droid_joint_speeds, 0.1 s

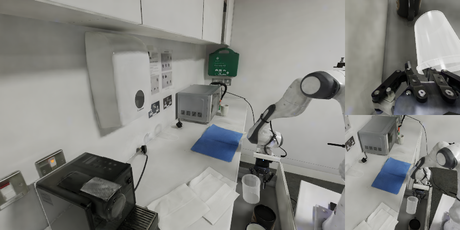R joints -37 28 4 -135 31 126 17, 340 -114 -159, -17 63 -76, 97 26 0, 30. Camera 221 785 563, 61 -71 -34, -76 -65 -2

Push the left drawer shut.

[0.01, 0.00, -0.01, 0.00, 0.01, 0.00, -0.01, 0.66]
